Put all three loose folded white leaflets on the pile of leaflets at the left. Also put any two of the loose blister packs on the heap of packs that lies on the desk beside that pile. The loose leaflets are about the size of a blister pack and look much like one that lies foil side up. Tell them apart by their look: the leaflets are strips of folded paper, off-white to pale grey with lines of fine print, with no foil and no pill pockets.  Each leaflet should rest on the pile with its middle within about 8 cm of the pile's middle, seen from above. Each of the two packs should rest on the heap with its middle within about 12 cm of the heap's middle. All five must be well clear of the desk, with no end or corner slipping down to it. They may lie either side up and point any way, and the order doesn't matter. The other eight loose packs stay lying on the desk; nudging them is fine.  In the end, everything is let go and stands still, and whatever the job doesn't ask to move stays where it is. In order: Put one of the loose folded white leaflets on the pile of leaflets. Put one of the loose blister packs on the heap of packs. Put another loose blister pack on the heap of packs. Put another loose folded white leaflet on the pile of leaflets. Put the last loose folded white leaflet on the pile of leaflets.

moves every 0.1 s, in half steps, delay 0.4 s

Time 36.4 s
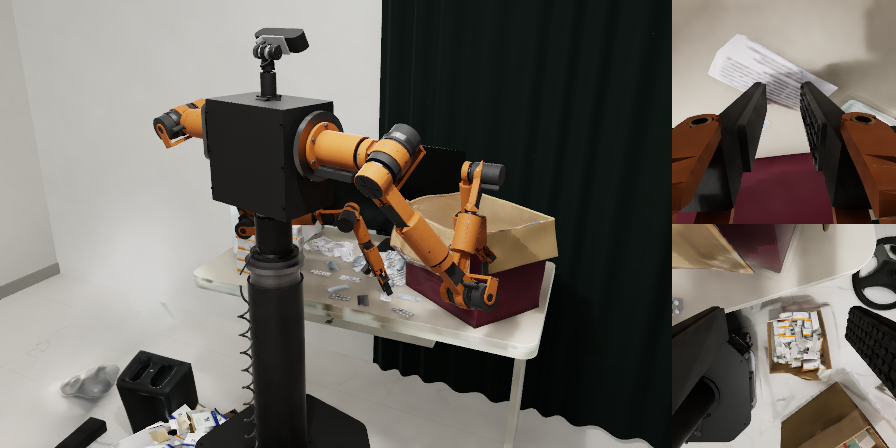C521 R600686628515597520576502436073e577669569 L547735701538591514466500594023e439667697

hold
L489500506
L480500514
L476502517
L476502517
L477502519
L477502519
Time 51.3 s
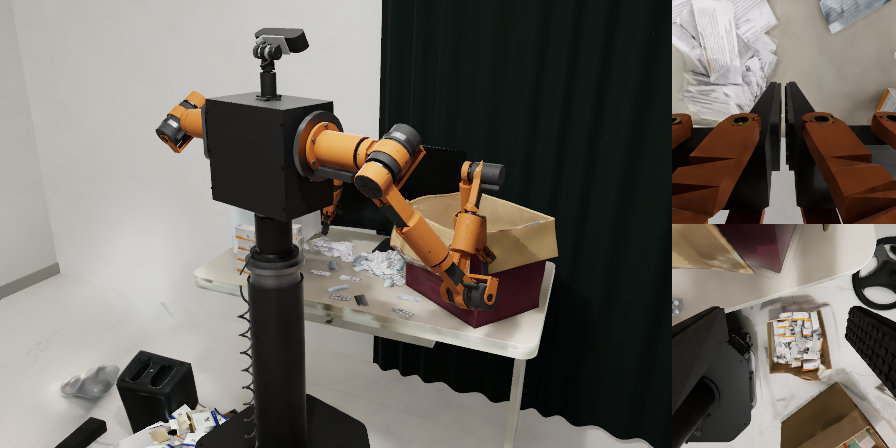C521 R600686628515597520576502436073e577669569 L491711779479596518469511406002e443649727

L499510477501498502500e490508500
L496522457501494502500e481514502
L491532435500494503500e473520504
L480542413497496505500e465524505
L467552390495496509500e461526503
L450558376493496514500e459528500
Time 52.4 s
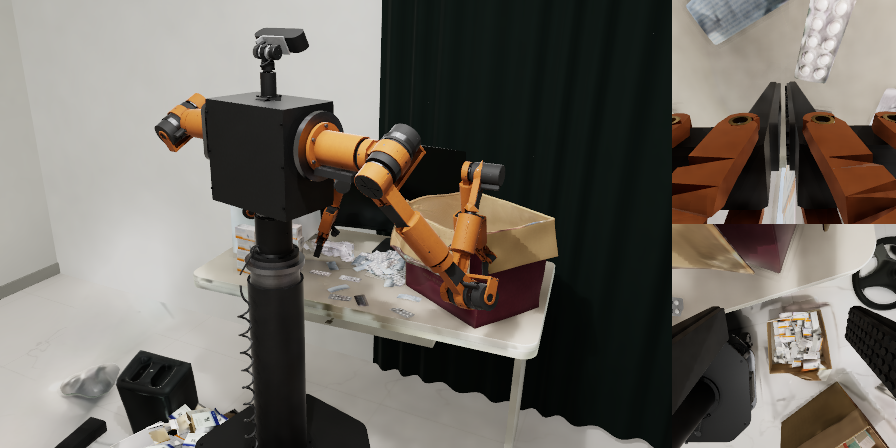C521 R600686628515597520576502436073e577669569 L481726746469594513476505403003e431657728

L482506481e492504499
L496502495
hold
hold
hold
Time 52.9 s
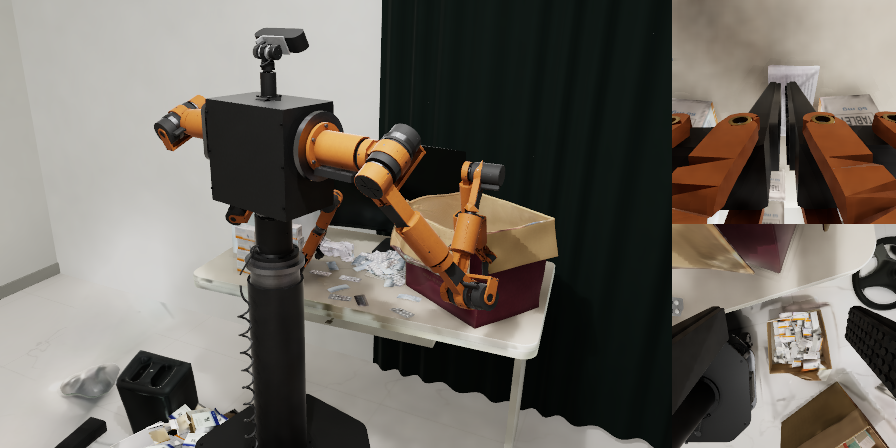C521 R600686628515597520576502436073e577669569 L468733727460591510475499403003e425661727

L498502501
L498504501
L500504500e499518470
L500504500e501524460
L499506496
L499506498
L500504500e502514475
L500504500e502516467
L500506497
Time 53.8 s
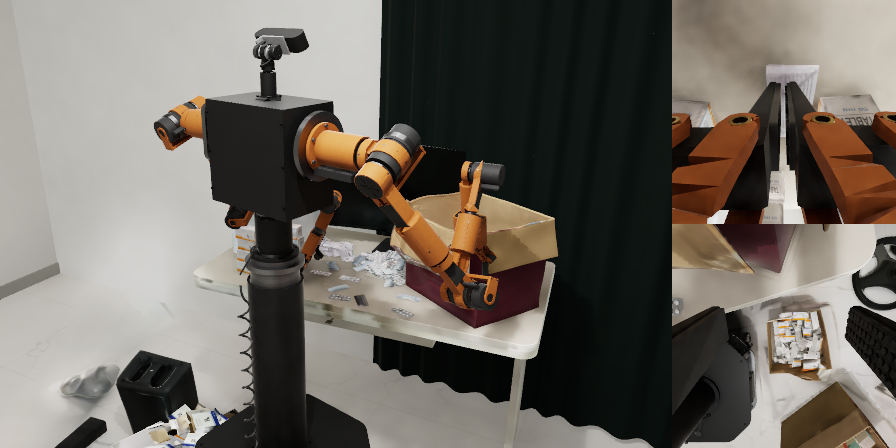C521 R600686628515597520576502436073e577669569 L467734727460591510475499403003e424664723

L500506500
L500506500
L500500500
L500500500
hold
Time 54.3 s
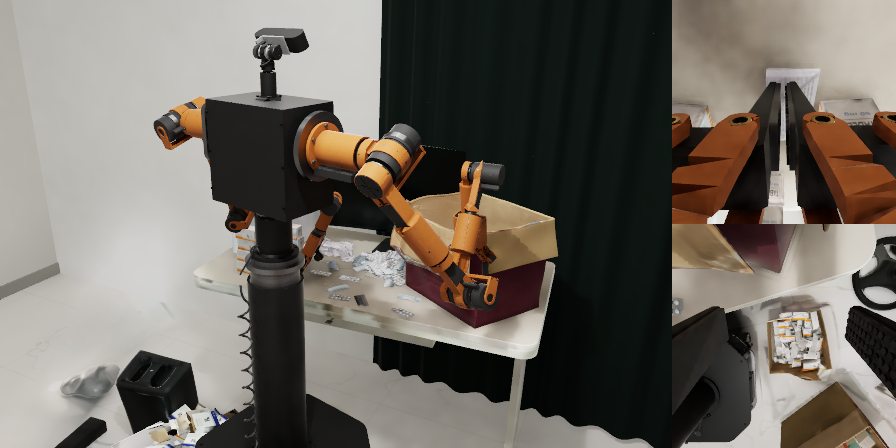C521 R600686628515597520576502436073e577669569 L467735727460591510475499403003e424666719

hold
L513502497
L523502494
L529500494
L532502492e528498477
L532502492e528498474
L521502493
L522502495
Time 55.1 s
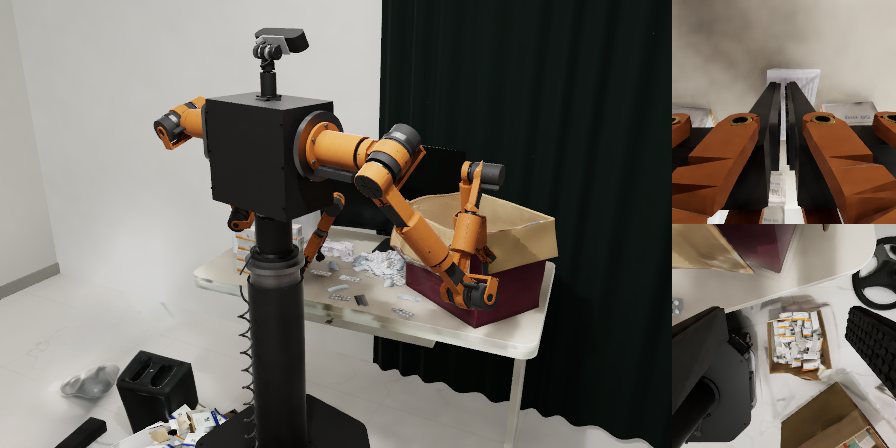C521 R600686628515597520576502436073e577669569 L469735727458590510475499403003e427665718

L526502494
L529502492
L528502493
L525502493
L523502494
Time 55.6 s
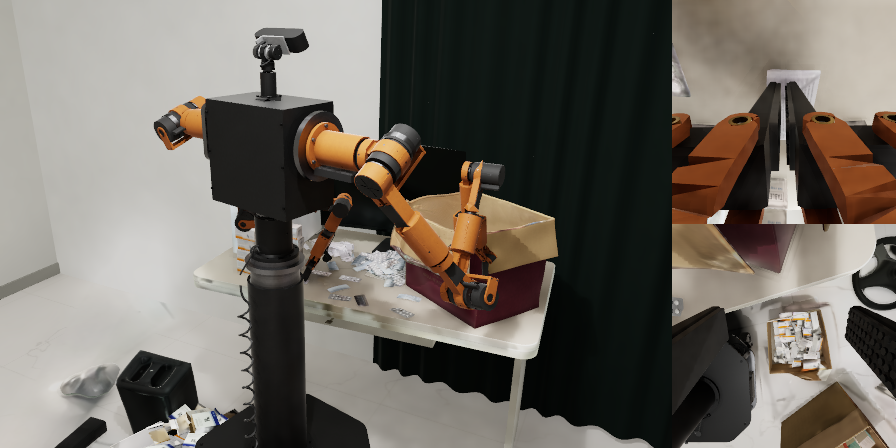C521 R600686628515597520576502436073e577669569 L475735726458590511475500403003e433664715

L516502494
L507502496498500491540
L502500499496500483540
L493502498496500485538
L486502501498500491518
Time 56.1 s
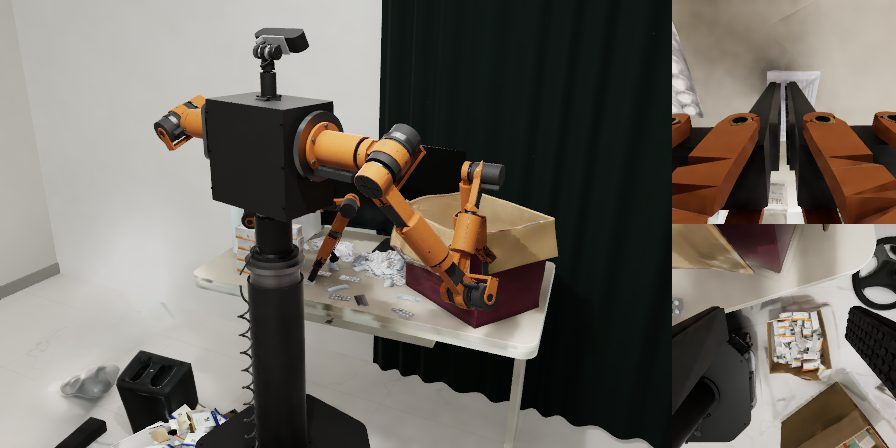C521 R600686628515597520576502436073e577669569 L481735725458590511475500403003e438662713

L487502500496500493507
L487502500498500494500
L486502501499500496500
L489502499499500496500
L493500501e484510490
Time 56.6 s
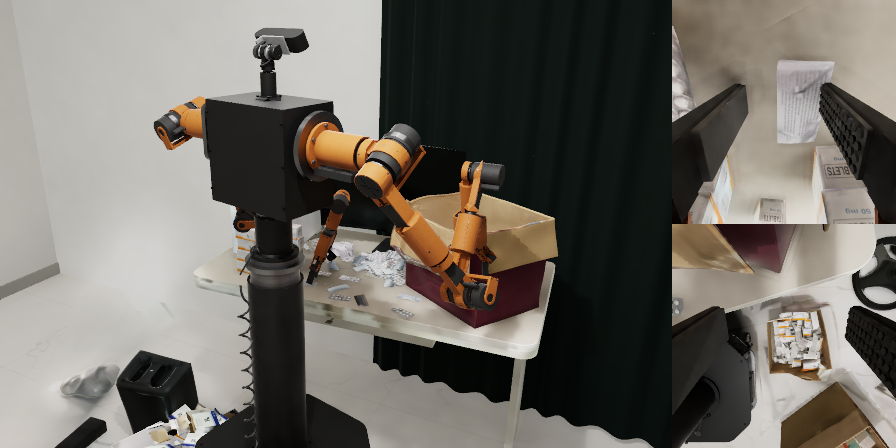C521 R600686628515597520576502436073e577669569 L481735724469595508475500403049e430665714

L493500501499500496500e487510490
L490502500
L494502499499500496500
L496500501
L494500499
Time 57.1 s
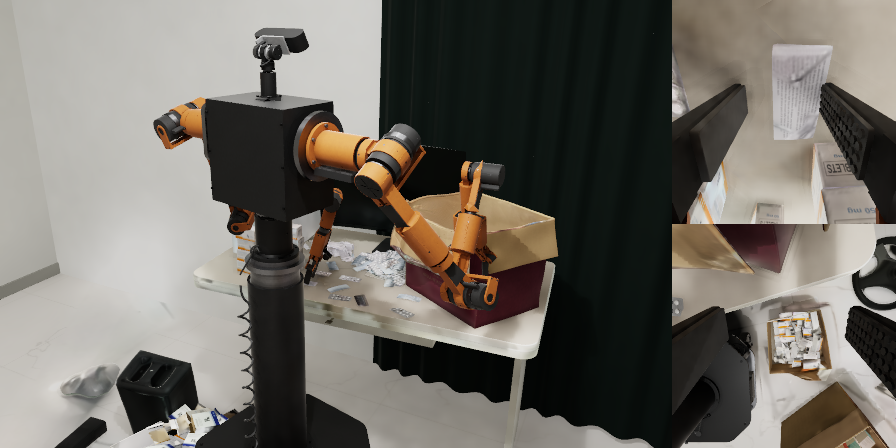C521 R600686628515597520576502436073e577669569 L478735724473596506475499403049e425668714

L494500499499500498500
L494502499499500496500
L496502501
L494502499
L496500501497500497500
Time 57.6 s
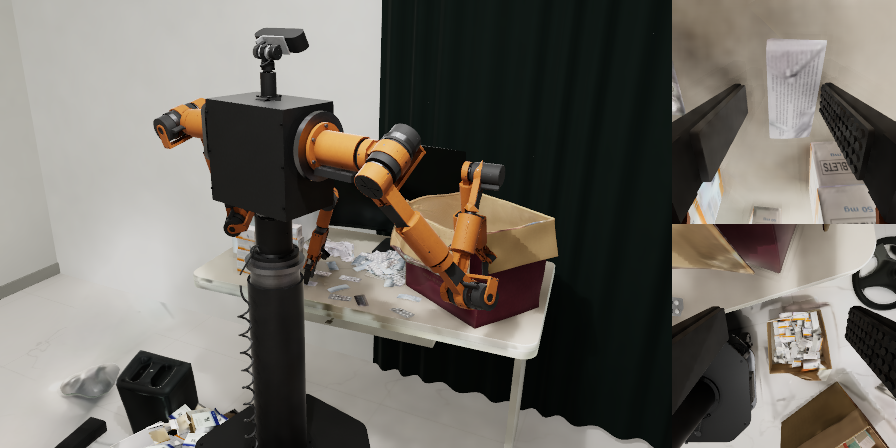C521 R600686628515597520576502436073e577669569 L477735724475597506475499403049e422669714

L496500501
L494500502e490508488
L494500499500500497500e490508488
L496502498
L497502500
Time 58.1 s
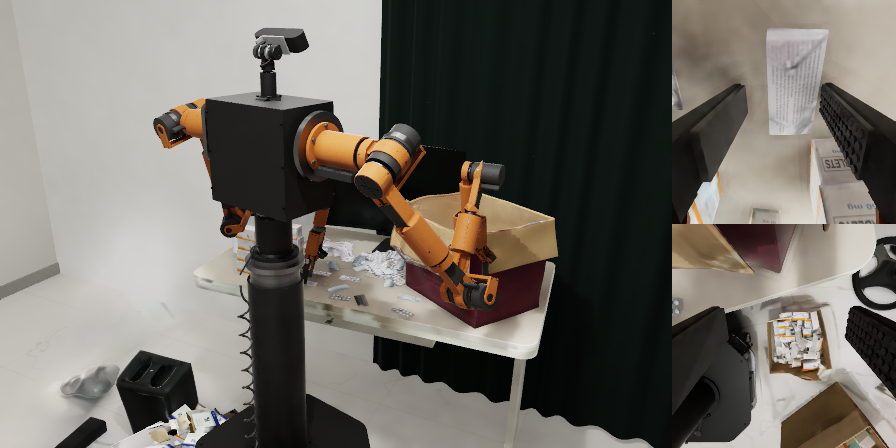C521 R600686628515597520576502436073e577669569 L475735724478597505475499403049e419670714

hold
hold
hold
hold
L499502498499502498500
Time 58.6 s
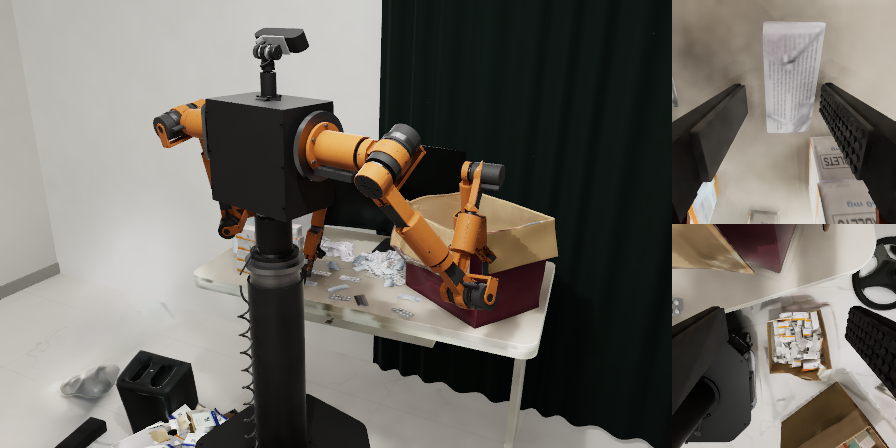C521 R600686628515597520576502436073e577669569 L475735724479598504475499403049e417671712

L499502498499504498500
L497504497500504500500
L499504496500506500500
L499504496499506498500
L499504496499504498500
L499504496500504500500
L499504498
L500504500
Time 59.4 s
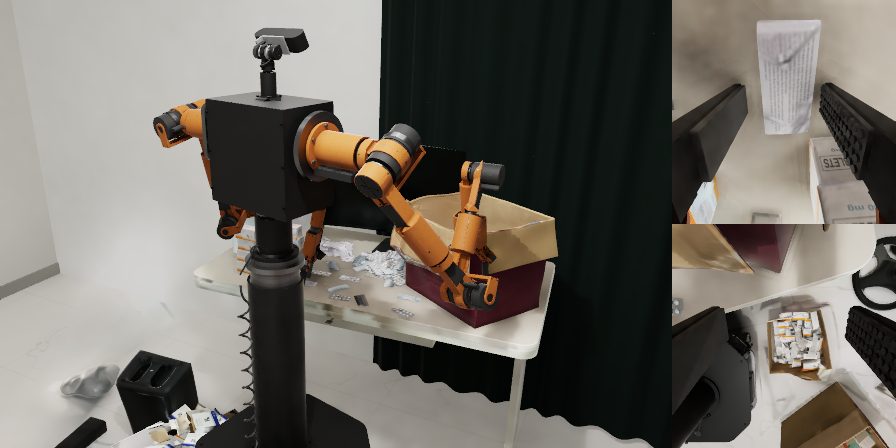C521 R600686628515597520576502436073e577669569 L474736723480598505472499404049e416671713

L500504500e497506487
L500504500e496506485
L500506497
L500506497
L500500500
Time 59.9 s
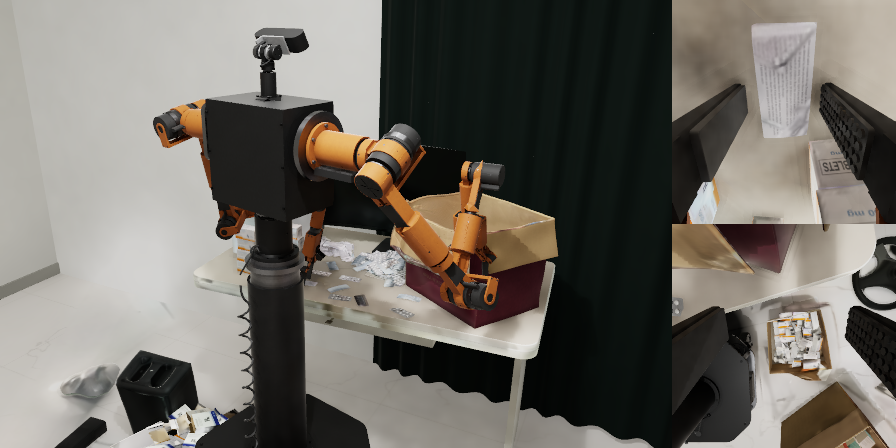C521 R600686628515597520576502436073e577669569 L474737723481598505471499404049e416672712

L500500500500500500500
L499500498
L499498498
hold
L502498499500502500494
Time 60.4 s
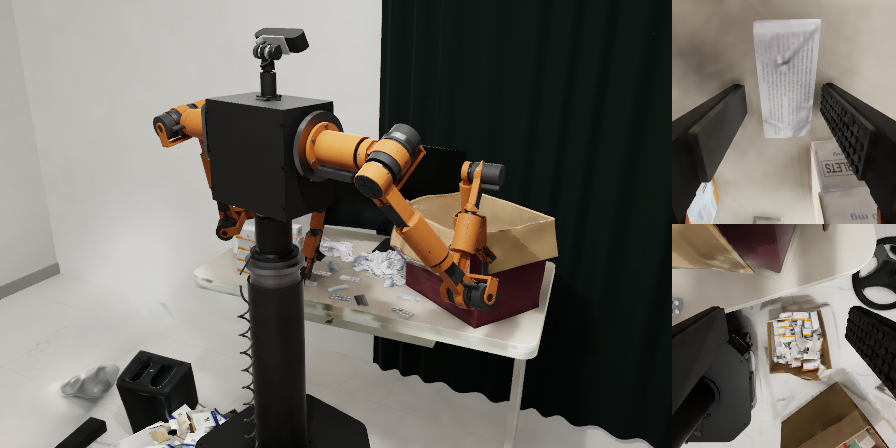C521 R600686628515597520576502436073e577669569 L474737723480598506471500404050e416672711

L502496499500500500494
L500496500499500498488
L500498500499502498492
L500500500500502500482
L499500498500500500486
L499500498500500500489
L502500499500502500489
L502500499500500500489
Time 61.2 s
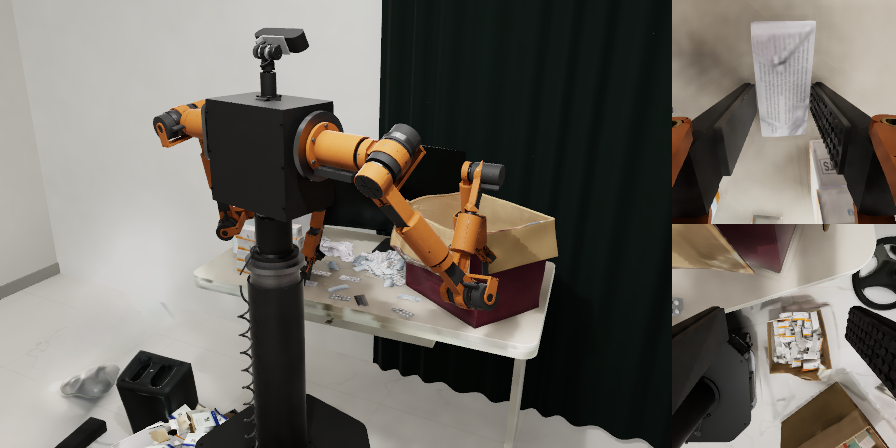C521 R600686628515597520576502436073e577669569 L474736723480598506472500404036e416672711

L503480503
L505460506
L531446531510512500490
L554438554522524498490
L564434562527528498490
L562434563526528500490
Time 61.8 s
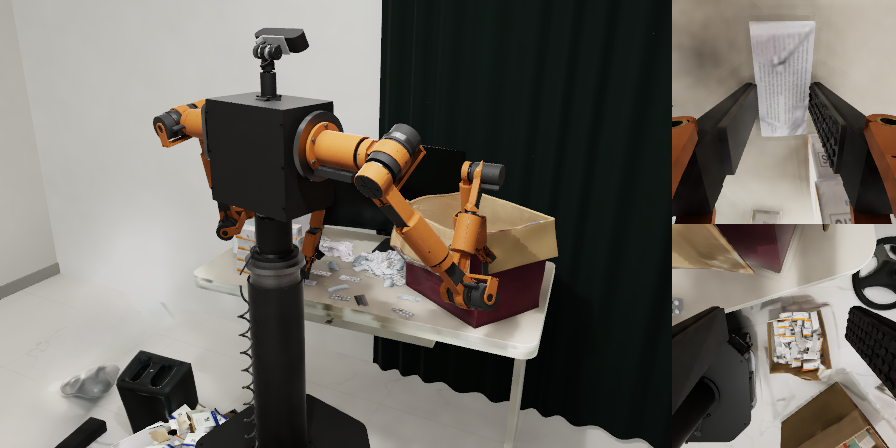C521 R600686628515597520576502436073e577669569 L474734724479598506471500404035e417671711

L563434564524528498490
L563434564526526497490e540472514
L536462538517514499490e523490497
L510490510
L500500500
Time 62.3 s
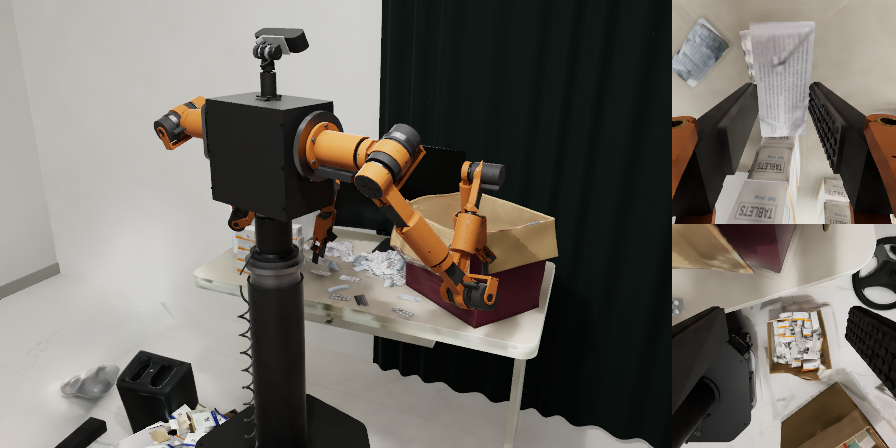C521 R600686628515597520576502436073e577669569 L488718737484595528451517414035e427664719

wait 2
L503502513e501498504
L514510548e503492510
L524518592e508484516
L526526629502496499490e512478524
L517530649e513474525
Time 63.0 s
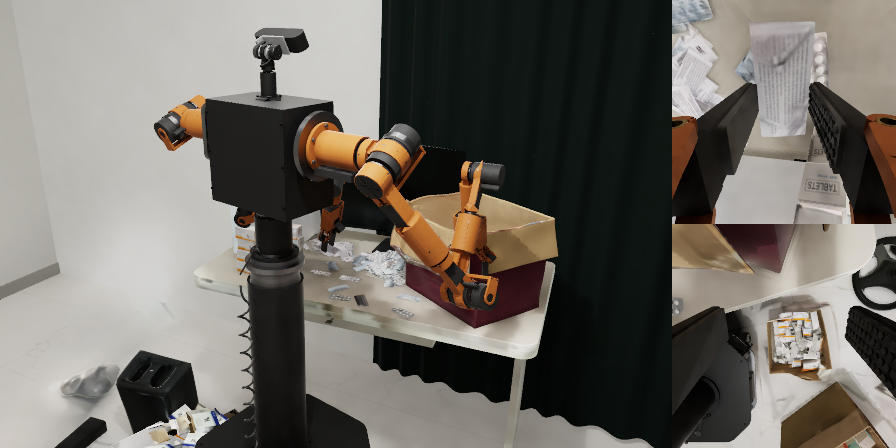C521 R600686628515597520576502436073e577669569 L495712743489592538444525421035e433661721

L505534654e513474525
L494536644500502500490e512474524
L485534621e511476522
L483528589499502498490e508480516
L488518551e505488509
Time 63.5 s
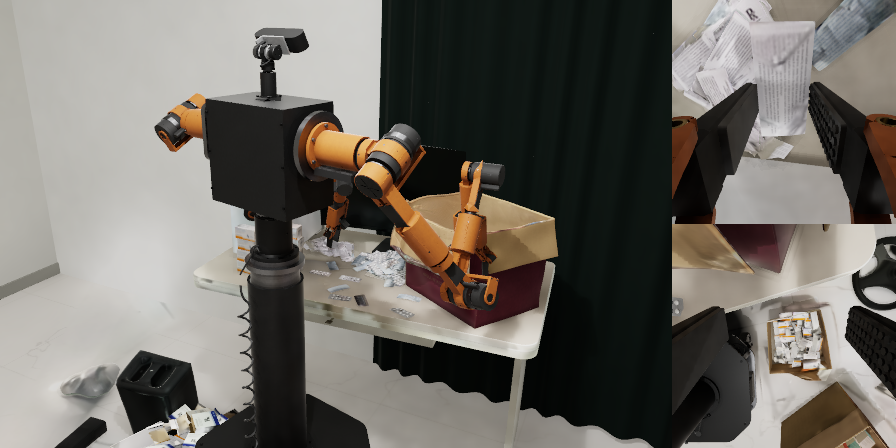C521 R600686628515597520576502436073e577669569 L498719773488592538444525421035e434657726

L495506519e505494503
hold
hold
hold
hold
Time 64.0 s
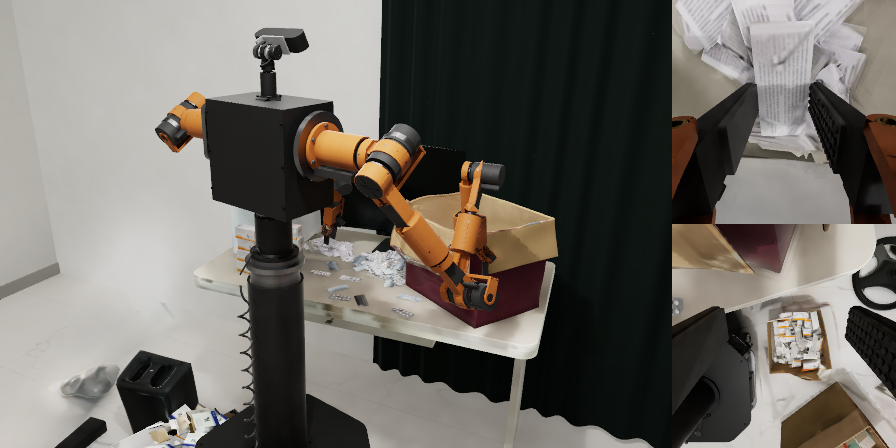C521 R600686628515597520576502436073e577669569 L495726797489592538443525422035e436652730

L500502500
L500504500
L500504500
L500504500
L500506500
L502506499
L500506500e498494510
L500504500e497494513
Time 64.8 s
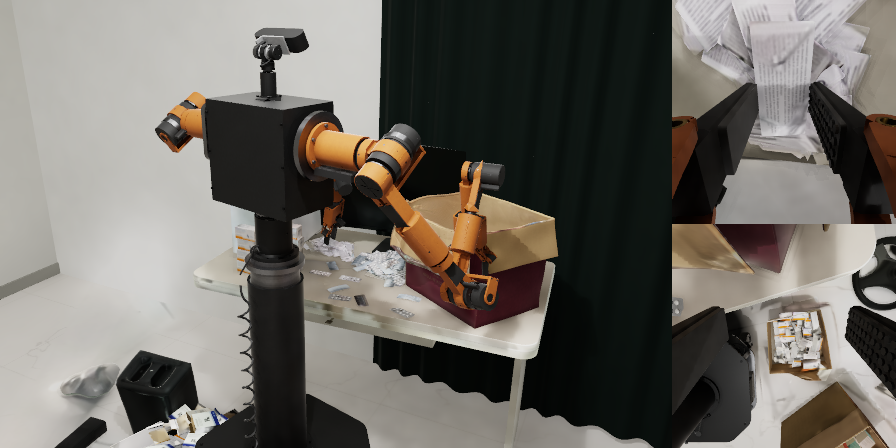C521 R600686628515597520576502436073e577669569 L495726797489592538443525422035e436652730

L500504500
L500506500
L500506500
L500504500
L500504500
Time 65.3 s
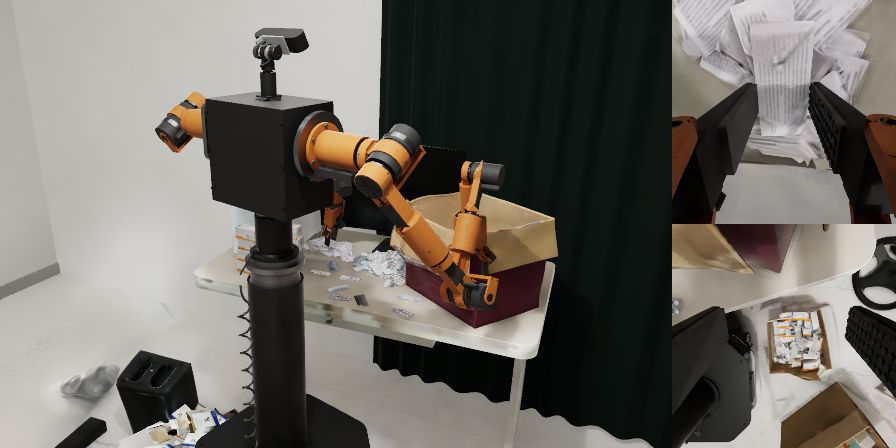C521 R600686628515597520576502436073e577669569 L496728797489592538443525422035e436652731

L500500500
L500500500
hold
hold
L500498500
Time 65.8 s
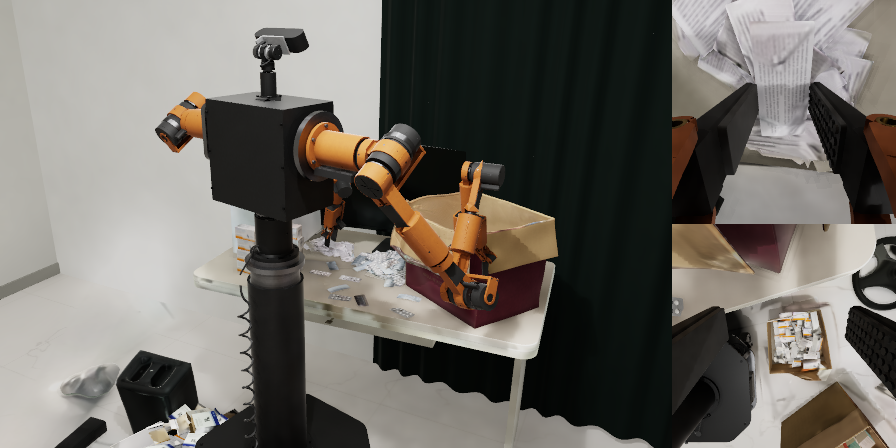C521 R600686628515597520576502436073e577669569 L496728797489592538443525422035e436651731

L500494500
L500496500500500500514
L500498500500500500509
L500500500500500500507
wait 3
L499480496
L496460493
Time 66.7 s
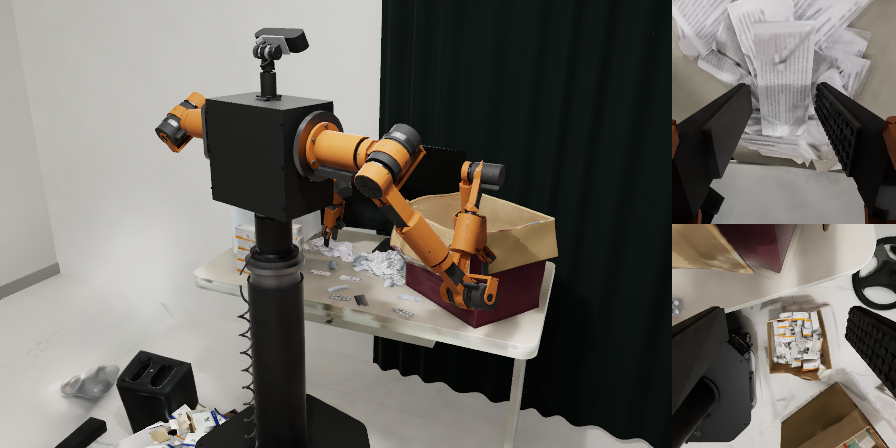C521 R600686628515597520576502436073e577669569 L496728797489592538443525422043e436652731

L487438475500500500529
L477424457500500500529
L474420449500500500521
L474420449500500500505
L475420448
L475420448
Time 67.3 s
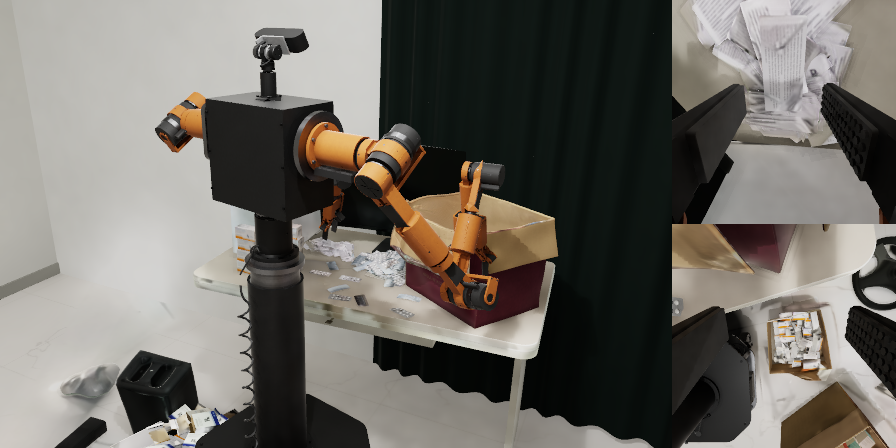C521 R600686628515597520576502436073e577669569 L494718793489592538443526422059e434653731

L486454470e498498504
L495490494e496496508
hold
hold
hold
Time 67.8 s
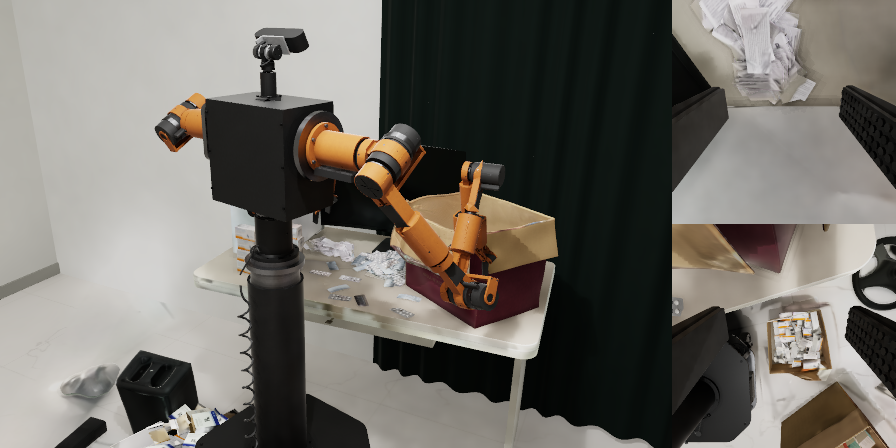C521 R600686628515597520576502436073e577669569 L488697781489592538443526422071e431656729

hold
hold
hold
hold
hold
